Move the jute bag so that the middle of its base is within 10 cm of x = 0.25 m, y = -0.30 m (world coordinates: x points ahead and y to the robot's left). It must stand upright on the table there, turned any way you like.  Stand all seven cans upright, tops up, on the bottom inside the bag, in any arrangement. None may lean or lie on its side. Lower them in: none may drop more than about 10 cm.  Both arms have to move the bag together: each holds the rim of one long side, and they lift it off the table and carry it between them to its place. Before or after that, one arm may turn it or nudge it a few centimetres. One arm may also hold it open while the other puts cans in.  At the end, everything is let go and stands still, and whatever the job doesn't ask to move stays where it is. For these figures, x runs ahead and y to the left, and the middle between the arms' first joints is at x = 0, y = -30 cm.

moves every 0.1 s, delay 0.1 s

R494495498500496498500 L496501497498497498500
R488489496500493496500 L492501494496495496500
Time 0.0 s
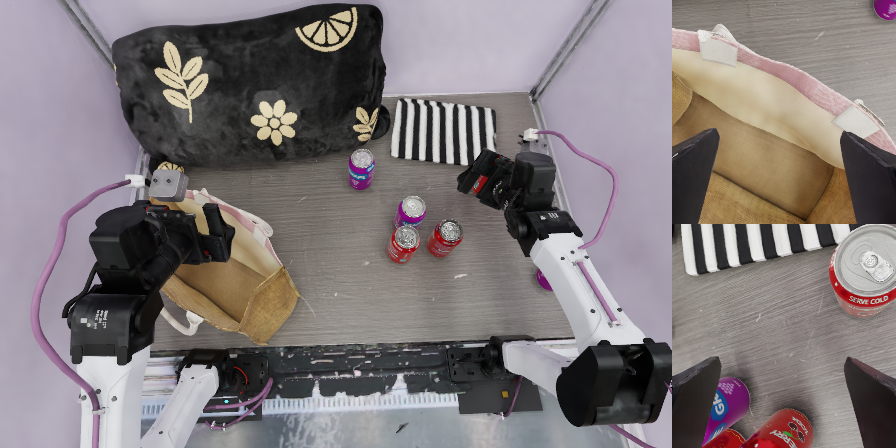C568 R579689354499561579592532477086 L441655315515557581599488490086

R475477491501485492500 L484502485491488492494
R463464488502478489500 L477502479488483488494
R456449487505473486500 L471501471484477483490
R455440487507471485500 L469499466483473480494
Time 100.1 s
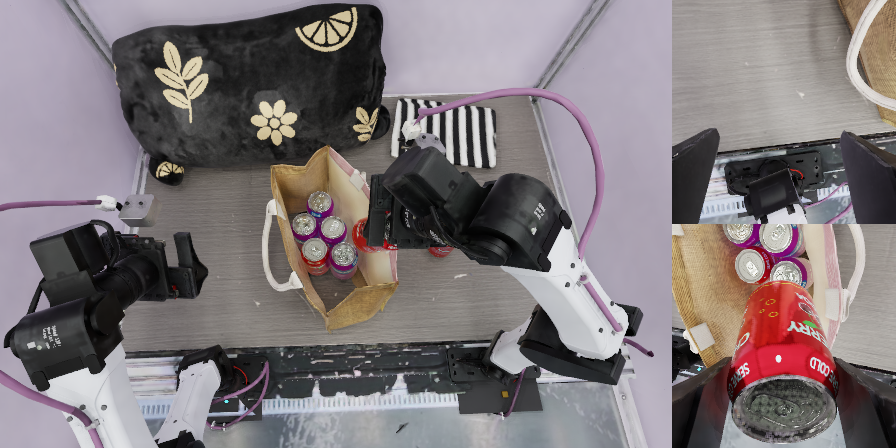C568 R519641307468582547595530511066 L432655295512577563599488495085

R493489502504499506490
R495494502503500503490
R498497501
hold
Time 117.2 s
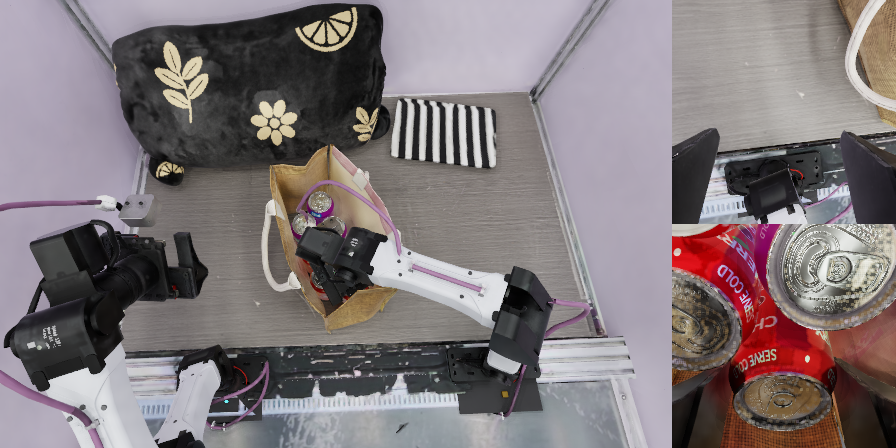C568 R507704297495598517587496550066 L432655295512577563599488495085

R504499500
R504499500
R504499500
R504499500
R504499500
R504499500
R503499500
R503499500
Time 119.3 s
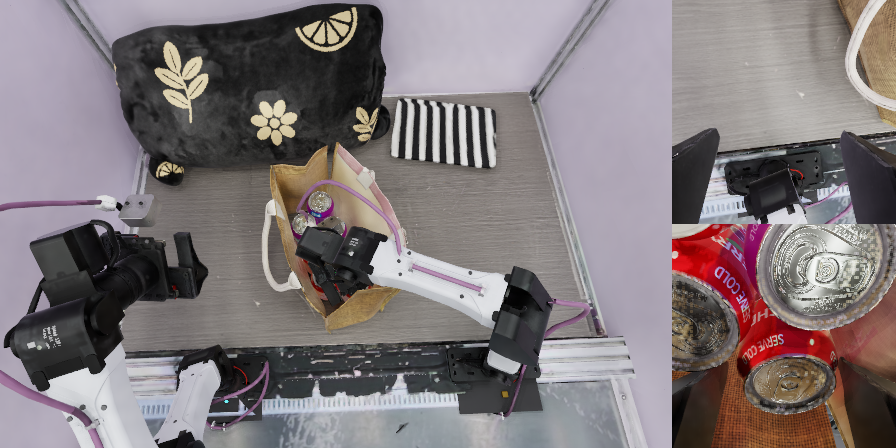C568 R508703298496598519586494550076 L432655295512577563599488495085

R495468495
R497457493500499501500
R498449493501499502500
R503439494504498506500
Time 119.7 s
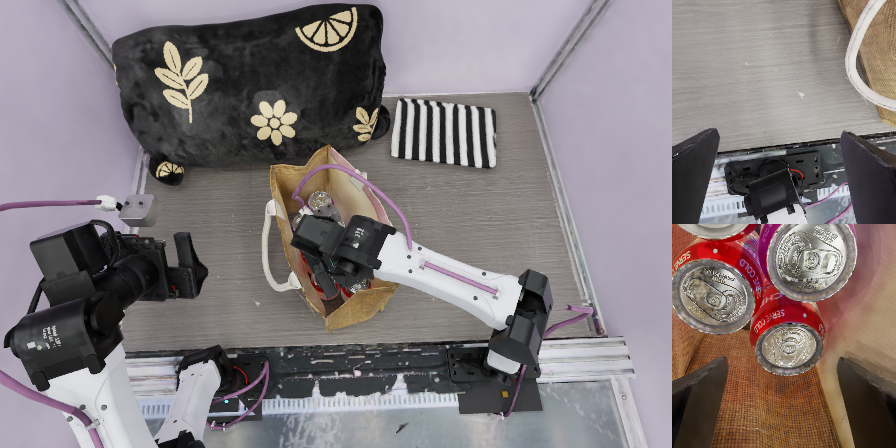C568 R505689300492597524587495549076 L432655295512577563599488495085

R508431494508496509500
R520429495513494512500
R530423496518492515500
R540426499523490518506
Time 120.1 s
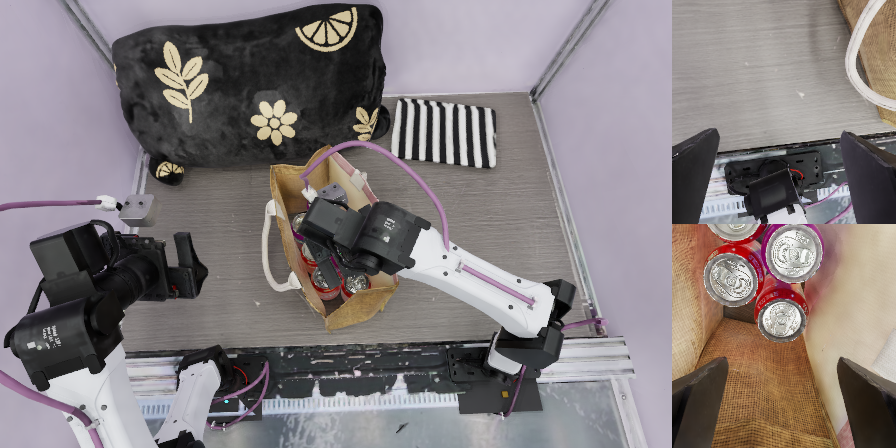C568 R507670302482592534587498550076 L432655295512577563599488495085

R545432504528490519506
R540454506526491516507
R529471511523492512500
R511484513518493509500
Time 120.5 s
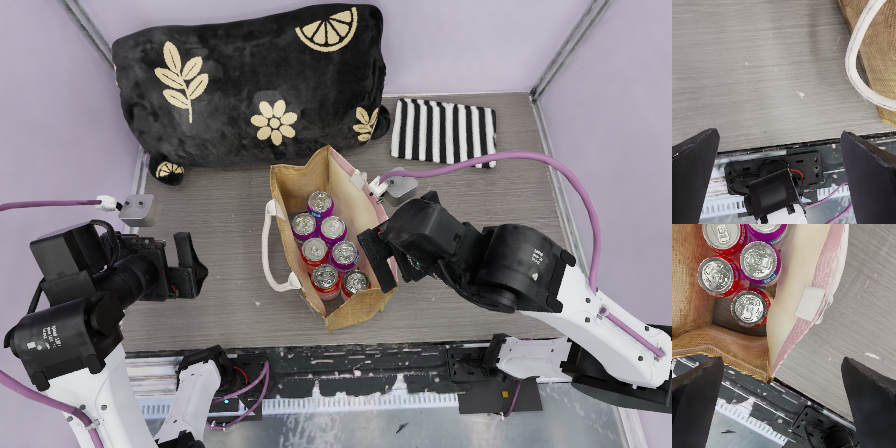C568 R525648301463576554584502555083 L432655295512577563599488495085

R500492513515493506500
R491498511509494504500
R487499508506494504500
R485499506503495504500
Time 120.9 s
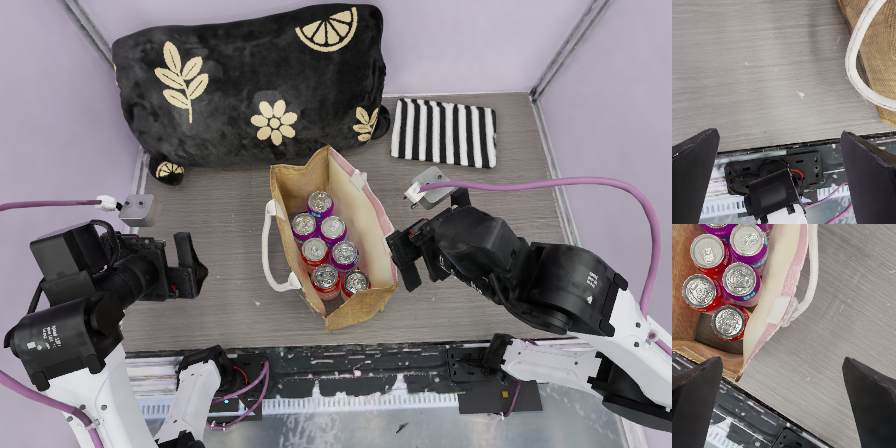C568 R531644304458566562582499557084 L432655295512577563599488495085

R485502504502496503500
R485503502501496502500
R486504501500496502500
R487503501500496502500
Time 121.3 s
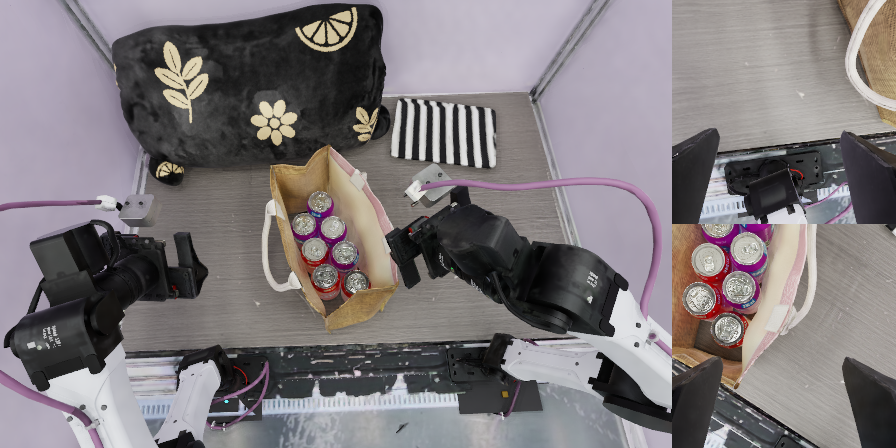C568 R530644305457564563582498558084 L432655295512577563599488495085

R489502500500497502500
R492501499499497502500
R494501499
R496501498
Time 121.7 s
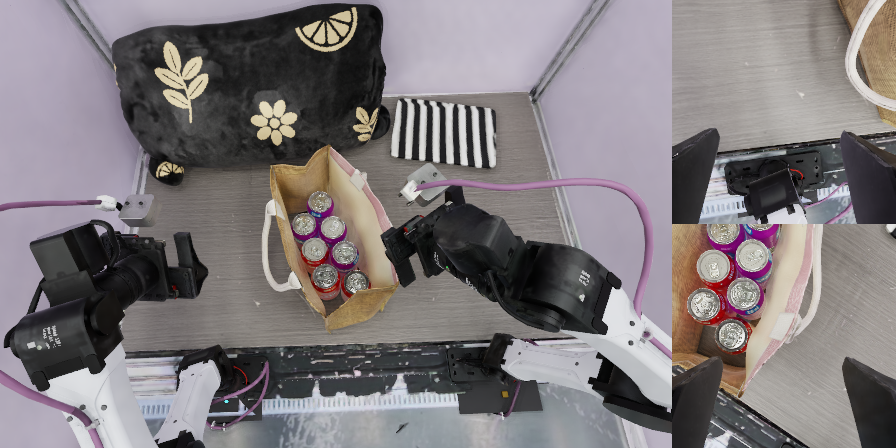C568 R528644306454563563581499559084 L432655295512577563599488495085

R498502499
hold
hold
hold
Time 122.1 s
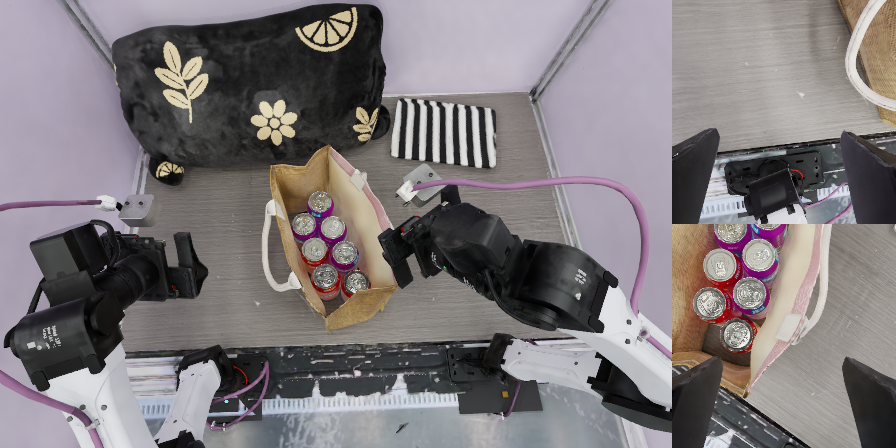C568 R527644305453563562580500560084 L432655295512577563599488495085

R502500500
R502500500
hold
hold
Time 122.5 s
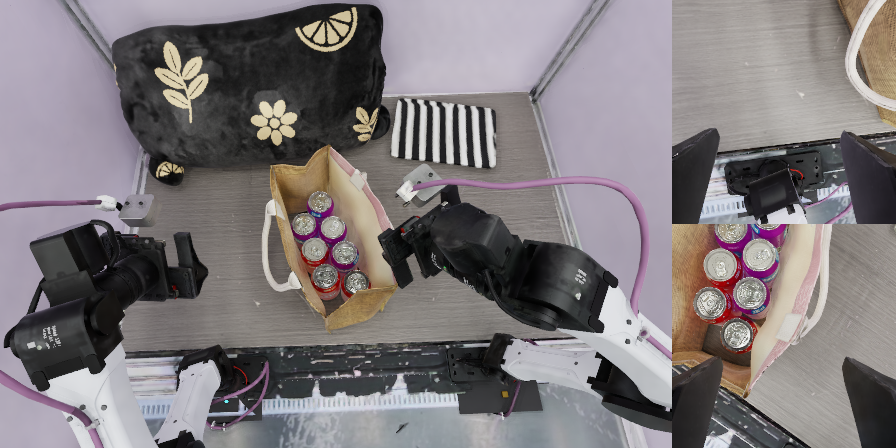C568 R527644305453563562580500561084 L432655295512577563599488495085

hold
hold
hold
hold
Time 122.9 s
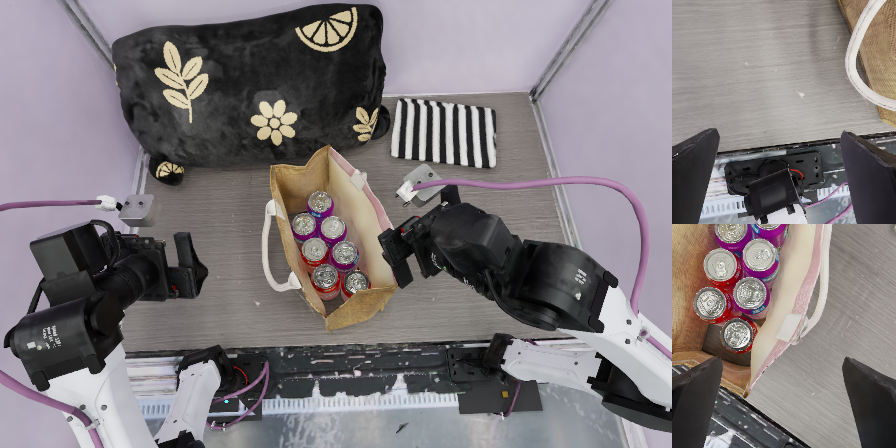C568 R527644305453563562580500561084 L432655295512577563599488495085

hold
hold
hold
hold
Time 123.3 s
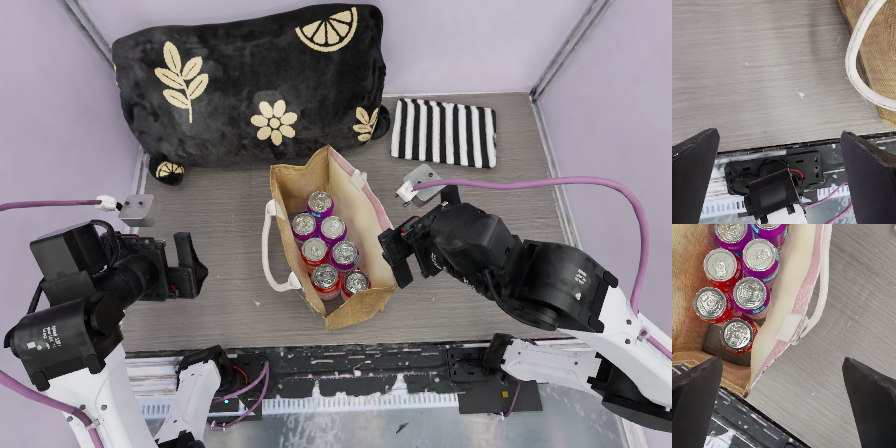C568 R527644305453563562580500561084 L432655295512577563599488495085

done
